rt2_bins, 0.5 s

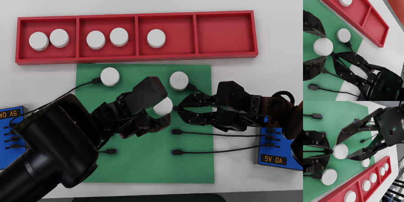R 453 -79 49, 15 72 -68, 98 -21 0, 12. L 460 -27 49, 31 -53 -79, -86 -51 0, 48. Camera 298 4 842, 21 -1 -98, 1 -100 1

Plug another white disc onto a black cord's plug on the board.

0 129 133 128 128 128 128 252 129 129 127 128 128 128 164
